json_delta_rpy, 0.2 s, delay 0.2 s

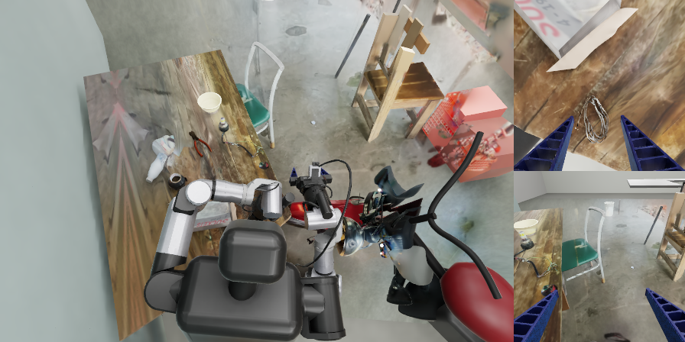R 534 -221 191, 96 14 -25, 15 -99 0, 103. L 346 -8 45, 12 28 -95, 90 -44 -1, 58. Camera -119 -34 1185, 53 2 -85, 6 -100 2

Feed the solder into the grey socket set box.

{"left": {"position": {"x": -5.2, "y": -6.2, "z": -0.2}, "rotation": {"roll": -0.5, "pitch": 0.2, "yaw": -2.6}}}
